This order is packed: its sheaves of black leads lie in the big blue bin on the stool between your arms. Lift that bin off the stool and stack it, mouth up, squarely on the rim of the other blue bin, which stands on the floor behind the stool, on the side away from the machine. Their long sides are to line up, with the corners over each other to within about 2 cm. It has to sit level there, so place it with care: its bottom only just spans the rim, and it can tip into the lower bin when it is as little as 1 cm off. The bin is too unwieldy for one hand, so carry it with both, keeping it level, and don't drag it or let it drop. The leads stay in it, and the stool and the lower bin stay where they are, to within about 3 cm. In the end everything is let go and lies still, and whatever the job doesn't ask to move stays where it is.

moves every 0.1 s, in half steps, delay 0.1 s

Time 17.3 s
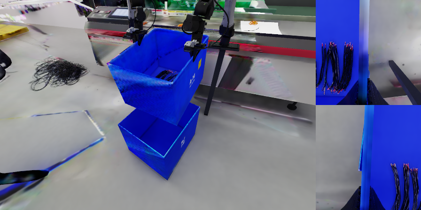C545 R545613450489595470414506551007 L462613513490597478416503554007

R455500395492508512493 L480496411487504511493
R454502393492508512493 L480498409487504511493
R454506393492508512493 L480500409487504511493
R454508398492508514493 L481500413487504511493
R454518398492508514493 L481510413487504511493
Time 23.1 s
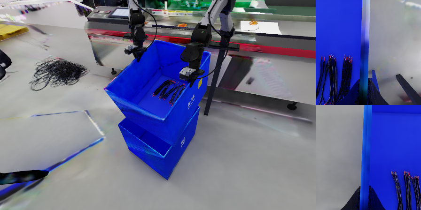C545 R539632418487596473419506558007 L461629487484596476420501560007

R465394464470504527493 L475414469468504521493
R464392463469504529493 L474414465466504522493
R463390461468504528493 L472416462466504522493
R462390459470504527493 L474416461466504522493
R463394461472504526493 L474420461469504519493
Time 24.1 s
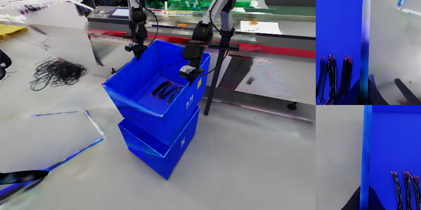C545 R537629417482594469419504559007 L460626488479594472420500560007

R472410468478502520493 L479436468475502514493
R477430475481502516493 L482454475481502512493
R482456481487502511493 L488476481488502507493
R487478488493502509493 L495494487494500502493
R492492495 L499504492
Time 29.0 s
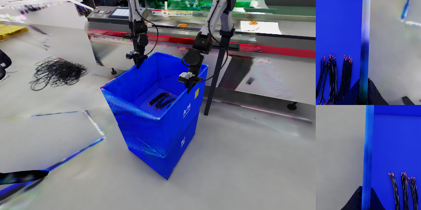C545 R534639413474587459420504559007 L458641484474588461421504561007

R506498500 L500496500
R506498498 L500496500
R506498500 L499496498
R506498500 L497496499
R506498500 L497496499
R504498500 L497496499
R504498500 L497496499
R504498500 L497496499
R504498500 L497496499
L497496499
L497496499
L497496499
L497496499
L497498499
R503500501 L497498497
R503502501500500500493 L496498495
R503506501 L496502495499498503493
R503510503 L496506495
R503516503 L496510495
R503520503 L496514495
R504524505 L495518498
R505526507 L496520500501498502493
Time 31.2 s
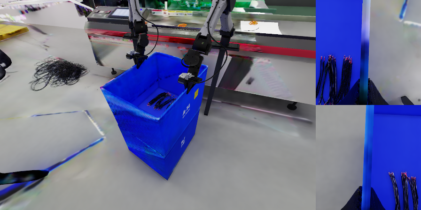C545 R534639413474587459420504559007 L458641485473588461421503561007

R505526507 L496518500
R506526509 L496518501
R504526509 L494516502
R504526509 L494516502
R504526509 L494516502
R504526509 L496516501
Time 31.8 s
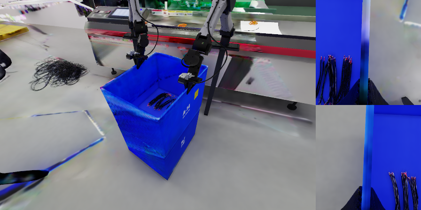C545 R534640413474587458420504559007 L458642484473588461421503561007

R504524509 L497514503
R502518506 L498510505
R501512504 L498506505
R501512504 L498506505
R501510504 L498506505
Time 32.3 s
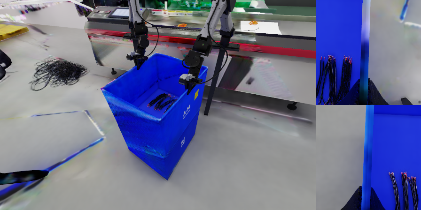C545 R535641413474587458419504559007 L459643484473588460420503561007

R501510504 L498506505
R503510503 L498506505
R503508503 L498506505
R503508503 L498504505
R501506504 L498504505
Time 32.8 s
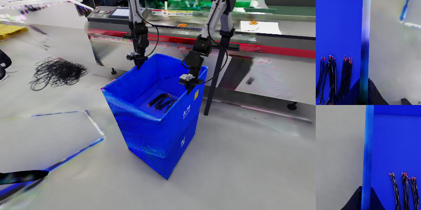C545 R535642413474587458419504559007 L458643484473588460420503560007

R501506504 L498504505
R503506503 L498504505
R503506503 L498504505
R503506503 L500504504
R501506504 L498506505
R501506504 L500504504
R501504504 L500504506
R503502503 L500504506
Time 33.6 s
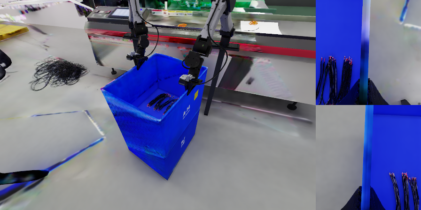C545 R535642413474587458419504559007 L458643484472587460420502560007

R503500503 L502504506
R503500503 L502504506
L501504504
R503500503 L501504504
L501504504
R501500504 L501504504
L501504504
L501504504
L501504504
L501504504
L501504504
L501502504
R503500503501500497526 L501502502503500497526
R503500503501500497526 L501502502503500497526
R503500501502498499519 L503502503501500497519
R503500501504494500500 L519496493
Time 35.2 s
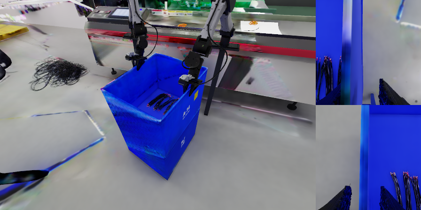C545 R535642413474587458421505561032 L456644485471588462421501562032

R503500501503494501500 L520496492
R500498500503494501500 L519496493
R505478507501494502519 L522478500497498497519
R510460515501494502519 L527460509497498497519
R517428528499496503524 L533428524497498497524
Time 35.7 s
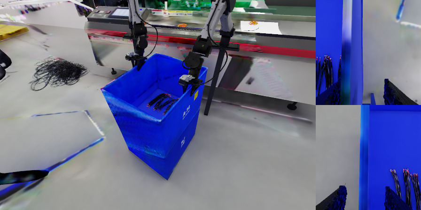C545 R536643414475588460420505560046 L456644486471588463421500561046

R527400541499496503515 L535394529494500496515
R529384547497498503521 L538368530490502495522
R530386550499498503514 L536362531490504495515
R528412549500498500521 L526386535493506498521
R528438549504498499515 L519404531496508500514
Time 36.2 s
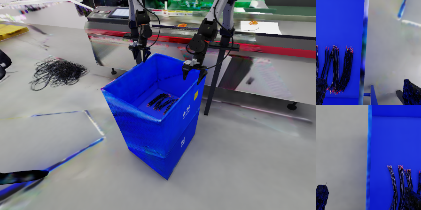C545 R540623420473586457420504560082 L464629493474589462419501558083

R520472540506498498508 L508428516494508500507
R512494530507498497500 L506442500491508499500
R506504521506498498500 L502450489489506498500
R503504518 L506452483486506497500
R501500514 L506452478484504498500
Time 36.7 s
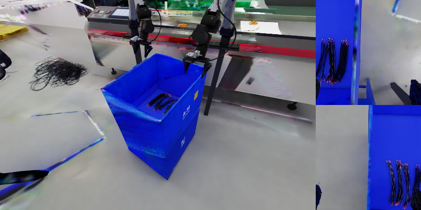C545 R543617423474587459420504559093 L465624499472590467419497559093

R501500513 L508452476484504498500
R500498511 L506456478484504498500
R500494504 L505470485489502498500
R500492500 L500490496
R499494498
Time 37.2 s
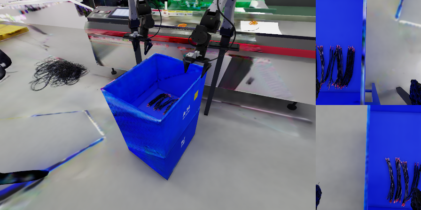C545 R543618425474588460419503559093 L465618496472588461421502561093

L500504500
L500504500
L500504500
L501504502
L501506502
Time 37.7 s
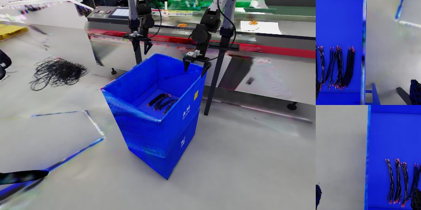C545 R543617425474588459419504559093 L465618496472588461421502561093

L501506502
L501506502
L499506503
L499506503
L499504503
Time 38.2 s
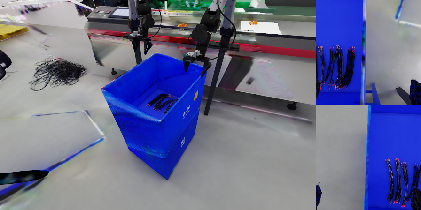C545 R543617425474588459419504559093 L465618496472588461421502561093

L499504503
L499504503
L499504503
L499504503
L499504503
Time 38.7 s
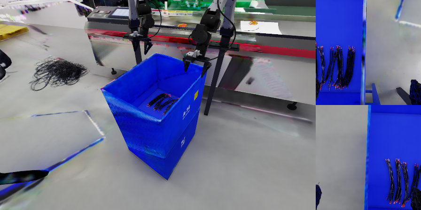C545 R543617425474588459419504559093 L465618496472588461421502561093

L501504502
done
